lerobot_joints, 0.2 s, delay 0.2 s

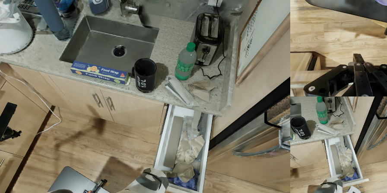R joints -13 11 -17 -162 61 172 -102, 259 -213 -91, 9 4 -100, -19 98 2, 1. Camera 274 -125 942, 39 20 -90, 46 -89 0
{"j1.pos": -13.4, "j2.pos": 11.3, "j3.pos": -16.5, "j4.pos": -161.8, "j5.pos": 60.6, "j6.pos": 171.7, "j7.pos": -101.9, "grip.pos": 1}

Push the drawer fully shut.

{"j1.pos": -15.2, "j2.pos": 13.1, "j3.pos": -15.0, "j4.pos": -159.2, "j5.pos": 63.9, "j6.pos": 172.4, "j7.pos": -105.9, "grip.pos": 1}
